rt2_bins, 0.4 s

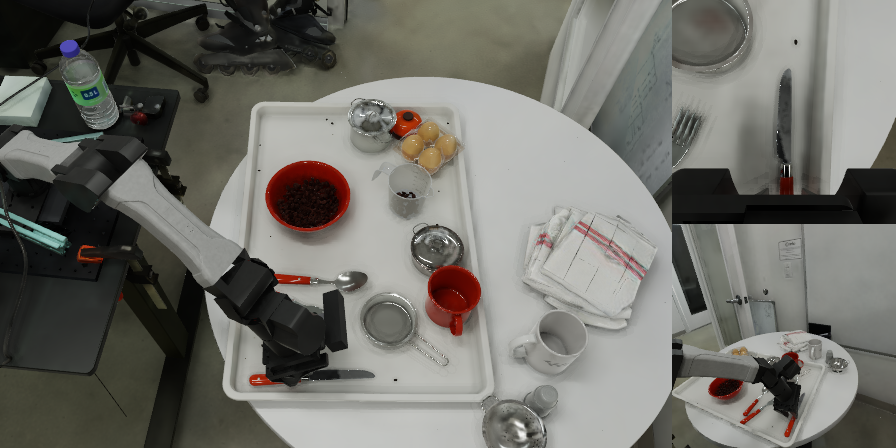R 495 -270 29, 41 -11 -91, 15 -97 18, 35. Camera 599 -579 1030, -5 52 -85, 100 9 0

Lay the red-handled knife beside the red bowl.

0 127 128 123 130 129 127 138
